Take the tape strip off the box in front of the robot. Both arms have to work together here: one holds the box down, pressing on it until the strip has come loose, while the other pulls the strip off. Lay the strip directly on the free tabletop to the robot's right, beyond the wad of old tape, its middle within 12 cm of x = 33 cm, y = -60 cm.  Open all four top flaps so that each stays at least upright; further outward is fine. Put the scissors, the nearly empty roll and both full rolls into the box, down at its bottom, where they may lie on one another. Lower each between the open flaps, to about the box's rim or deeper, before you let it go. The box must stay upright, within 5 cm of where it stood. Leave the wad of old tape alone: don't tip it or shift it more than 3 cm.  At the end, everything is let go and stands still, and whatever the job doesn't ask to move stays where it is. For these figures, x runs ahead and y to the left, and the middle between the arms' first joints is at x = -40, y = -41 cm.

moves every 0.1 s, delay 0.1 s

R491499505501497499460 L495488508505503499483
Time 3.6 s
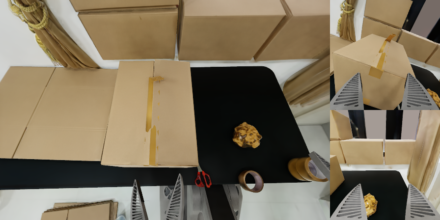C566 R622605260499534594600500501119e605566098 L493608243501538593594469511119e510541086

R482497509503494498460 L490476516509505498483
R478496511504492498461 L490472519511506498494e468519503
R477495513504492497486 L492475524510506498500e455523506
R476495514504492497495 L493478528508507499500
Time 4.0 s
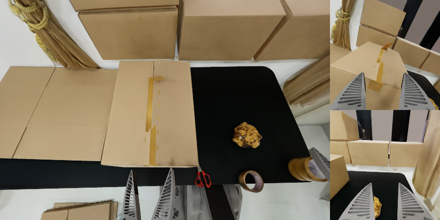C566 R615604263492531595599497510059e609570099 L488598250509525596594466500102e502549088

R478495512504493498500 L496482525506506499500
R476494513505492497500 L498487527504505500500
R470493515506490497500 L498490531503505500500e463532522
R467492517506489497500 L500493535501504501500e459533527
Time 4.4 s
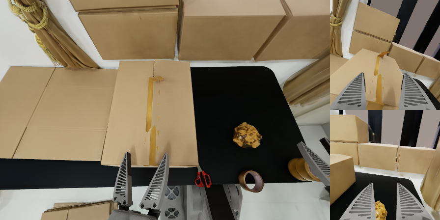C566 R604603268481525595597493521059e614576103 L486592261516519597594466491102e488561094

R467492517506489496500 L502497535499504502500
R467492518506489496500 L503498536498503503500
R468492518506489497500 L502499536498502504500
R468491517506490497500 L503499536497502506500
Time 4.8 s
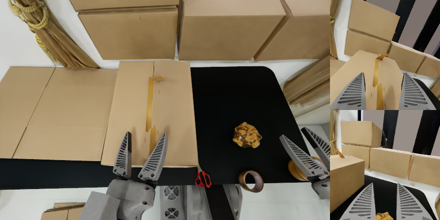C566 R591601275468520593593486535059e620584111 L486593274519523595594469489102e474573108

R468491517506490497500 L503500535497501507500
R468491517506490497500 L504501535497500508500
R468491517506490496500 L504504535496499509500
R468491517506490496500 L503507534495498511500
